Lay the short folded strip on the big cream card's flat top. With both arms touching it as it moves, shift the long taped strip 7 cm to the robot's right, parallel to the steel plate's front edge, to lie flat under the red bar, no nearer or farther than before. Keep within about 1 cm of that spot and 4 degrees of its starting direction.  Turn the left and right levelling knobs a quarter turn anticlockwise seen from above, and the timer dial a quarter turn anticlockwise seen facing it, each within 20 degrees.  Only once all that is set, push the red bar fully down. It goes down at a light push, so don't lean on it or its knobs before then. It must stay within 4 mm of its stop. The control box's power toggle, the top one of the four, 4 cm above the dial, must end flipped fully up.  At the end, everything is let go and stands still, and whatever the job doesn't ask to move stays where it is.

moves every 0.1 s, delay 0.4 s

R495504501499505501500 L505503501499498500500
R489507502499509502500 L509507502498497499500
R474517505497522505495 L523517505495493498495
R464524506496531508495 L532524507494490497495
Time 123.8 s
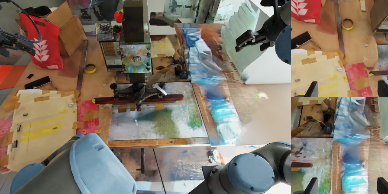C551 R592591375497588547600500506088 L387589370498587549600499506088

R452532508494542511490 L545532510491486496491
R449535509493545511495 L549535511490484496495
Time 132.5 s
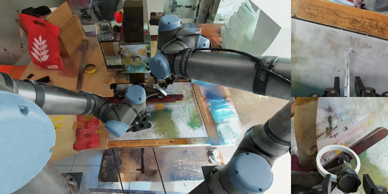C551 R517650387500600500585500447052 L485694355496599513404500472026

L500501500500500500490
L500493500500500500493
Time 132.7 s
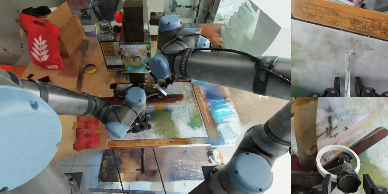C551 R517650387500600500585500447052 L485695355496599513404500472026

L499486499500500500493
L500479500500500500493
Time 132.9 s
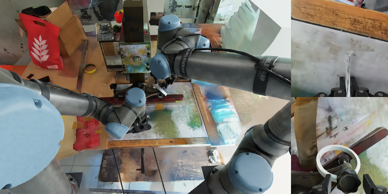C551 R517650387500600500585500447052 L485696354496599513404500472008

L500478500
L500485501
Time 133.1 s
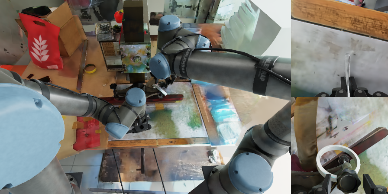C551 R517650387500600500585500447052 L485695355496599513404500472008

L500493500
hold
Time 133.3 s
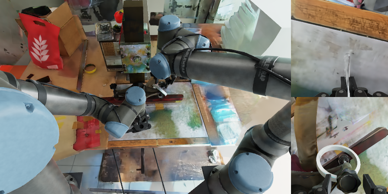C551 R517650387500600500585500447052 L485692354496599513404500472008

hold
L493499501500504500493
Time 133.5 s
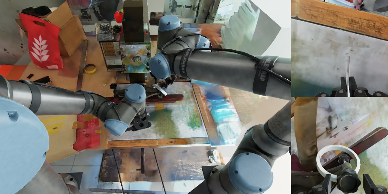C551 R517650387500600500585500447052 L485688354496599513404500472008

L485498501500508500493
L463497500500517500493
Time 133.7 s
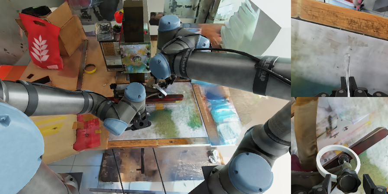C551 R517650387500600500585500447052 L485688354496599513404500472008

L448495500500524500493
L432494501500532500493
L428493501500534499493
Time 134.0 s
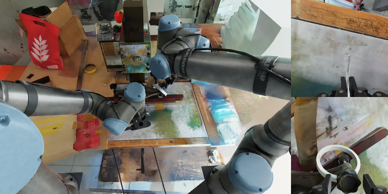C551 R517650387500600500585500447052 L483688355496599513403499476008

L430494501500533499493
L435494500500530500493
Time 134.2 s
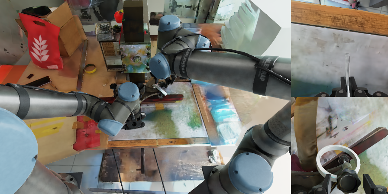C551 R517650387500600500585500447052 L474688354498599514401499490008

L438494501500530500493
L436494502500532500493
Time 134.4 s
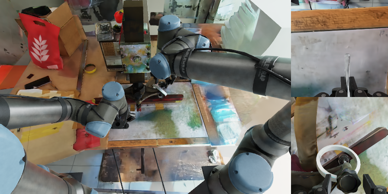C551 R517650387500600500585500447052 L461686355501599514401500511008

L432495505500537500493
L428495507500541500493
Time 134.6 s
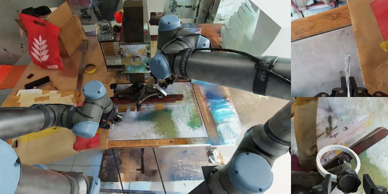C551 R517650387500600500585500447052 L449685355504599513405500530008

L427496511500544500493
L451496509500529500493
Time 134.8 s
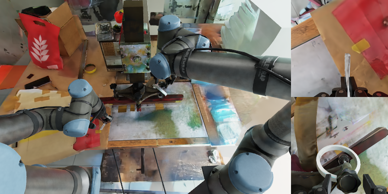C551 R517650387500600500585500447052 L438684355507599512412500548008

L451498510500531500493
L456498509500530500493
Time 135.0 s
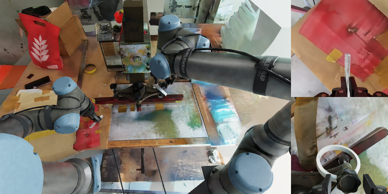C551 R517650387500600500585500447052 L425684356509599510427500568008

L446498513500537500493
L456499513500532500493
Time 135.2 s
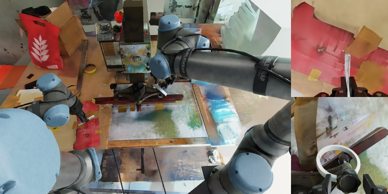C551 R517650387500600500585500447052 L413683358511599507446500584008

L456499513500532500493
L449498515500537500493
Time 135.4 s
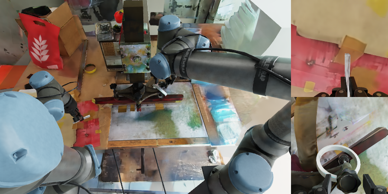C551 R517650387500600500585500447052 L409682359512599506456500590008

L442498517500543500493
L450504516499538500493
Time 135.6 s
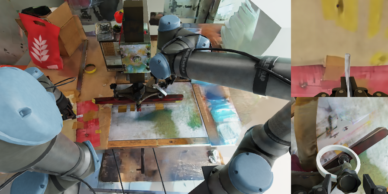C551 R517650387500600500585500447052 L397682362513599502482500598008

L463510511499530500493
L483520505499518500493
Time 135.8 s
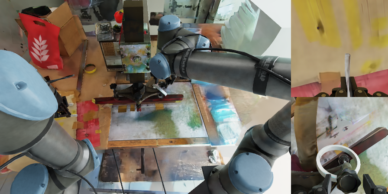C551 R517650387500600500585500447052 L389682364513599500503500600008

L491525502500512500493
L500523500500505500493
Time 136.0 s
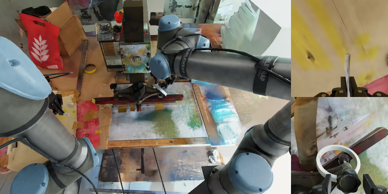C551 R517650387500600500585500447052 L378682368513599496531500595008

L501516499
L501508499500501500516
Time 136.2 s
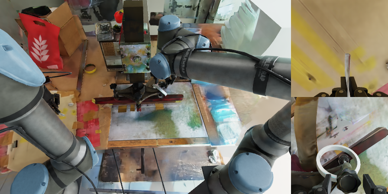C551 R517650387500600500585500447052 L374684369512599494543501590008

L500504499500500500516
L500501499500500500516
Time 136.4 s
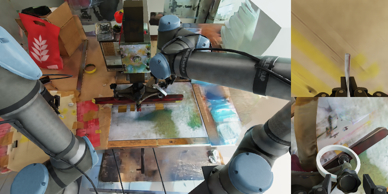C551 R517650387500600500585500447052 L374689369512599493547501588008

L500500500500500500507
hold
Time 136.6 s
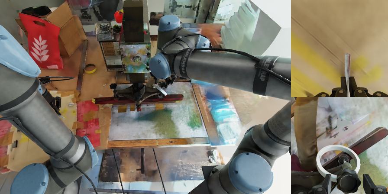C551 R517650387500600500585500447052 L374691369512599493547500588008

hold
R501498500 L500492500
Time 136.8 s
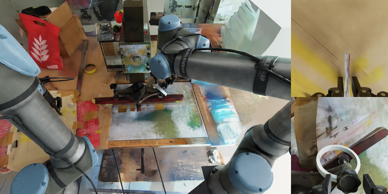C551 R517650387500600500585500447052 L374691369512599493547500588024

R502496499 L500484500
R505489498 L503474503502504500500
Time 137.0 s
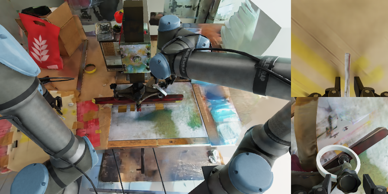C551 R517650387500600500585500447052 L374691369512599493547500588024

R508484497 L506471507504509500500
R512484493502499499495 L515479516508522499500
R516488489503498499495 L521490522511532499500
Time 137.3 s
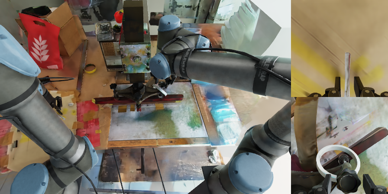C551 R517649387500600500585500447052 L374690369512599493547501588024

R521494482505497497489 L528499529515542500493
R525497478506497497493 L531501531517546500493
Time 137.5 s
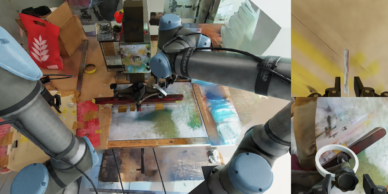C551 R519647386500600500585500447052 L375684369511599494551499586024

R527502475508496495486 L534501534518549500490
R527503475509496496491 L534501533518549499500
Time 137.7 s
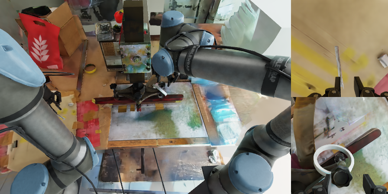C551 R521644385501600502585500448047 L378682373511599499566493575024

R521509477510495495484 L535501533518549499493
R516513479511495495492 L534501532518549499500
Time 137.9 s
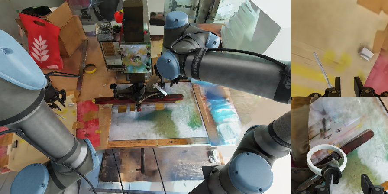C551 R525644381503600505586500450041 L383682379512599506584487553017

R507522482513494494486 L532501530516546500494
R502526485514493494494 L529500529515542500500
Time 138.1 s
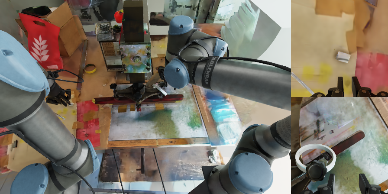C551 R530645376506599511588500452033 L389682385515598513596483523014

R496528489513493495489 L524500523512533500500
R494527492512494495495 L520501519510528499500
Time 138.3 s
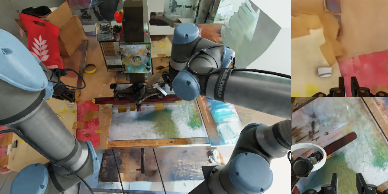C551 R534647373508598518589500455024 L396682391520596519598481491010

R491528494512494496490 L524501517511532497494
R490529495513494495494 L532502519514540495494
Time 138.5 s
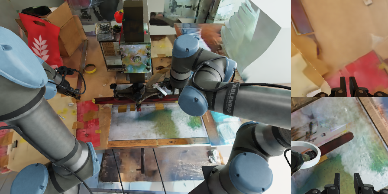C551 R534651370511596527591501459018 L401682396526594521591484463008

R487533498516494495487 L541504515515547491493
R485536500517495495492 L545505510514549489500
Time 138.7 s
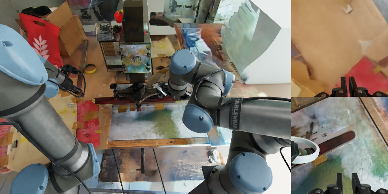C551 R533656368513593534593501462014 L404682400530593523583486446008

R482538506518496496493 L547506501511548485500
R481536509518497496500 L548506496509546483500
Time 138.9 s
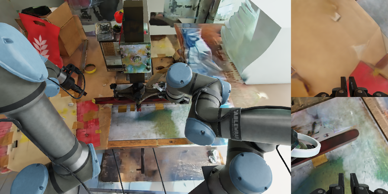C551 R531661367514590542594502466008 L409682403538590522567490427002

R482532513517499497500 L541506491505538484500
R483528514515500498500 L535505490503532486500
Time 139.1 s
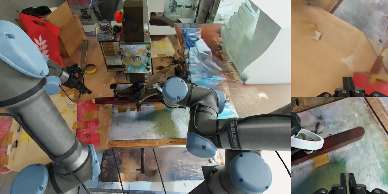C551 R529668367515584552595502470001 L417683405549585516542493409001

R484524516513501499500 L537507486502533485500
R484523516513501499500 L544508483502539481500
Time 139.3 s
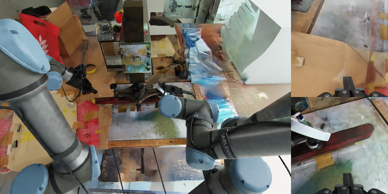C551 R525674369515577561596503472000 L426685404561579505513496401001

R487519514511501500500 L548508482503542480500
R488516512510500500500 L545507482502540480500
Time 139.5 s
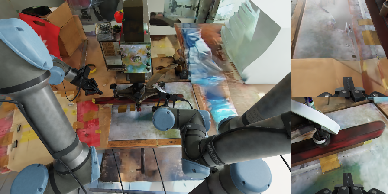C551 R522680371516571569596505472000 L432685403568573493492498400001

R492510508506500500500 L533506487502530486500
R494507505504500500500 L523505491501521490500
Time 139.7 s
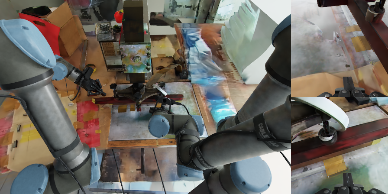C551 R519684374517565574596506472000 L440687400572566478469502405001

R498502502 L510502496501509496500
L504501498500504498500
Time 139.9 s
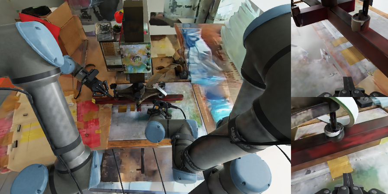C551 R517687376517560578596508473000 L448688397572557460446509416001

hold
hold
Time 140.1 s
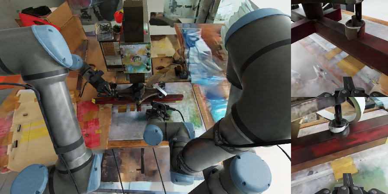C551 R516688377517558580596509473000 L452689395569553450435513425001

hold
hold
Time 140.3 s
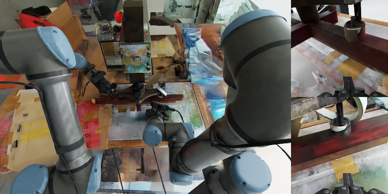C551 R515689377517557580596509473000 L454689394568552448433515427001

R500501503501500499500 L502501498
R499502506502500499500 L503502497499500499500
R498505512504500499500 L507505492498501497500
R497507516506500499500 L510506489497502495500
R498509519507500498500 L513507486497503494500
R498509519507500498500 L513507486497503494500
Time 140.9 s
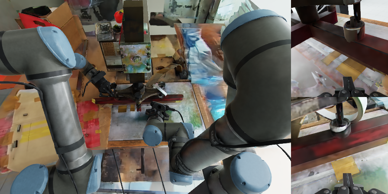C551 R515689378518556581596509473000 L454689394568551448433515427001

R498507514505500499500 L510506489497502496500
R498505510504500499500 L507504492498501497500
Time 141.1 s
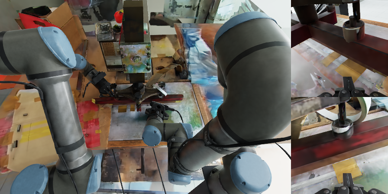C551 R515690381518554582596510473000 L455690392569549446433515428001

R499504504 L503504496
R500506502 L502505498
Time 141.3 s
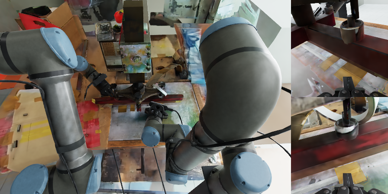C551 R515691384518550585596510474000 L457692390570545444432517429001

R500505500 L501504500
R500503500 L501502500
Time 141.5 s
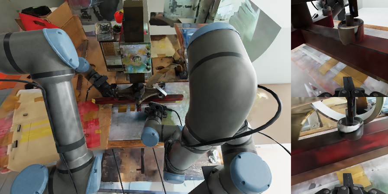C551 R514692386518547586596510474000 L458693389570543443432517429001

hold
hold
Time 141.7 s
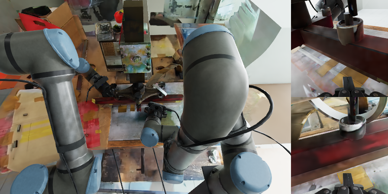C551 R514693387519547587596510474000 L459693388570542443432517429001

R503501500 L504500500
R506501500 L508500500
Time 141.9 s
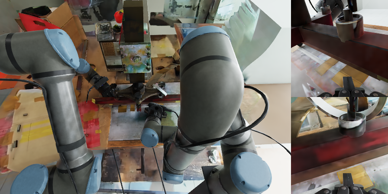C551 R514693387519546587596510474000 L459694388570542443432517429001

R511501500 L512500500
R514501500 L514501500
R516502500 L515501500
R515502500 L516501500
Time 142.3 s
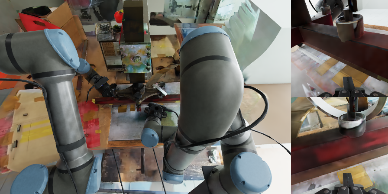C551 R514693387519546587596510474000 L459694388570542443432517429001

R515502500 L516501500
R515502500 L515501500
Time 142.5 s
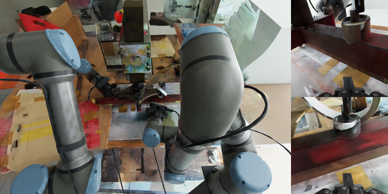C551 R517693387518546587596510474000 L462694388570542443432517429001

R511502500 L510501500
R509502500 L509500500
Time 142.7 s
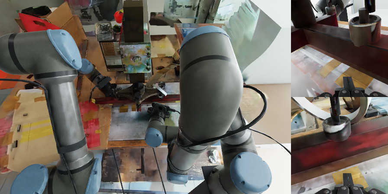C551 R519693387518546587596510474000 L464694388570542443432517429001

R509502500 L510500500
R511502500 L511500500
